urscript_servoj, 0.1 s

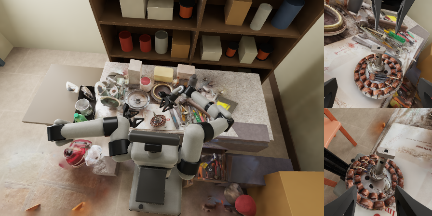R joints -46 39 -56 -95 21 10 -85, 363 -9 136, -54 58 -60, 83 49 -28, 41. L joints -12 100 -62 -133 64 -28 -30, 296 135 138, 44 -86 -24, -74 -50 45, 89. Camera -199 -32 1178, 48 2 -88, 7 -100 2
servoj([-0.7968, 0.6801, -0.9694, -1.6616, 0.3584, 0.1785, -1.4774]) # right
rq_move(137) # right
servoj([-0.2081, 1.7485, -1.0836, -2.3156, 1.1134, -0.4871, -0.5238]) # left
rq_move(3) # left

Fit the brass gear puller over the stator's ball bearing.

servoj([-0.8062, 0.6786, -0.9586, -1.6306, 0.2586, 0.0304, -1.5414]) # right
rq_move(135) # right
